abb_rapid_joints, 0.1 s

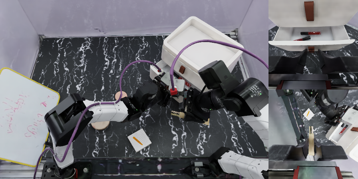R joints 36 60 83 -82 -23 -33, 123 -153 276, 16 59 -79, 97 -25 0, 21. L joints -57 106 60 29 -9 -2, 307 -124 123, 64 -71 -30, -74 -67 -1, 44. Camera -180 0 950, 51 2 -86, 0 -100 -3
T_ROB_R: MoveAbsJ [36.3,60.1,83.0,-81.9,-23.3,-32.6], vmax, fine, tool0;
T_ROB_R: g_MoveTo 20.5;
T_ROB_L: MoveAbsJ [-57.0,106.5,59.7,29.4,-9.3,-1.9], vmax, fine, tool0;
T_ROB_L: g_MoveTo 43.8;

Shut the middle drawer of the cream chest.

T_ROB_R: g_MoveTo 0.0;
T_ROB_L: MoveAbsJ [-55.6,112.2,68.6,27.1,-8.0,-1.7], vmax, fine, tool0;
T_ROB_L: g_MoveTo 44.7;
